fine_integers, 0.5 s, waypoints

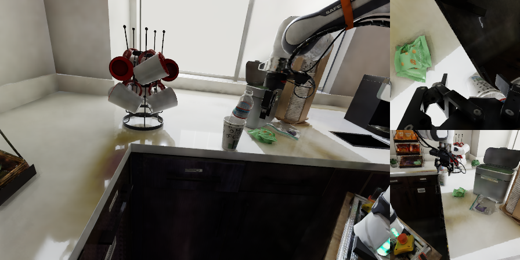R 444 -26 145, -3 13 -99, -23 96 13, 89. Camera 172 682 369, 60 -69 -41, -71 -69 12
44389,-2620,14517,3711,-30948,-2018,8860

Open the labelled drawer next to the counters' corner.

39161,2747,13115,5863,-31930,2102,3575
